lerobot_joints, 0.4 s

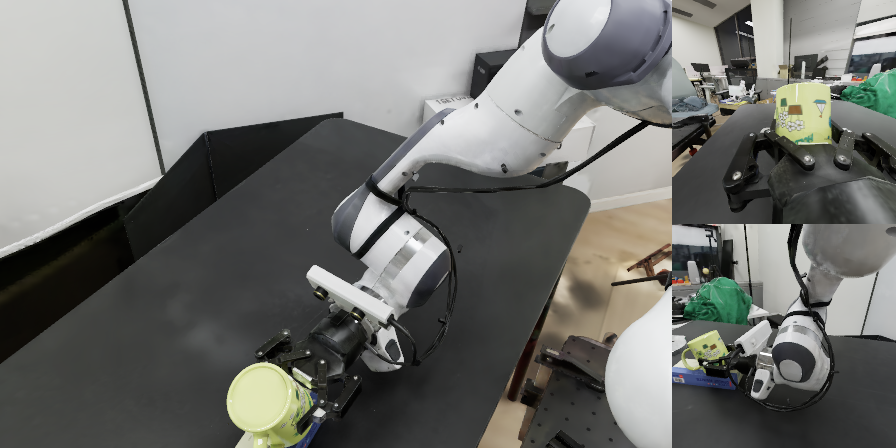R joints -62 55 33 -123 49 110 22, 447 61 95, 10 99 -4, 99 -10 0, 85. Camera 147 381 751, 42 -66 -63, -85 -53 0
{"j1.pos": -61.5, "j2.pos": 55.0, "j3.pos": 33.3, "j4.pos": -123.1, "j5.pos": 48.9, "j6.pos": 110.3, "j7.pos": 22.1, "grip.pos": 97}

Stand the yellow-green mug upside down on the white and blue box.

{"j1.pos": -60.3, "j2.pos": 56.3, "j3.pos": 31.5, "j4.pos": -121.2, "j5.pos": 47.5, "j6.pos": 111.9, "j7.pos": 22.2, "grip.pos": 51}
